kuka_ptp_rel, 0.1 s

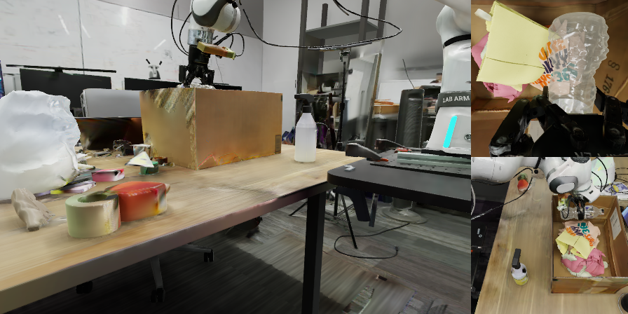R joints 35 48 -18 -68 13 124 14, 735 315 243, 15 5 -99, -7 100 4, 65. Camera -143 883 199, 74 -65 -18, -66 -75 0

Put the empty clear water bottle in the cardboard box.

PTP_REL {A1 -0.08, A2 0.71, A3 0.14, A4 -0.01, A5 0.10, A6 0.70, A7 -0.04}
GRIP(24.7)
